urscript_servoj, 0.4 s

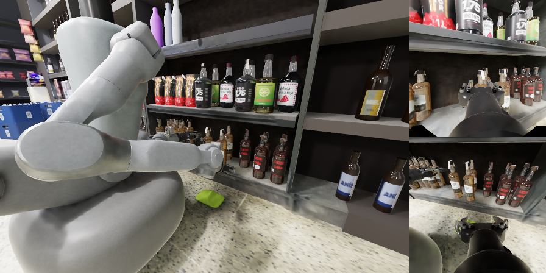R joints -107 76 56 114 8 -14 -32, 300 -342 127, 78 20 -59, 27 -96 3, 97. L joints 58 -73 19 -90 -11 -12 -29, 516 -57 232, 94 -33 1, -33 -94 1, 47. Camera -320 -655 517, 79 54 -29, 56 -83 0
servoj([-1.8735, 1.3278, 0.9788, 1.9963, 0.1416, -0.2492, -0.5578]) # right
rq_move(0) # right
servoj([1.0060, -1.2797, 0.3352, -1.5645, -0.1974, -0.2089, -0.5064]) # left
rq_move(130) # left

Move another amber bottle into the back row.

servoj([0.8998, -1.3450, 0.3586, -1.4491, -0.2314, -0.2108, -0.4955]) # left
rq_move(129) # left
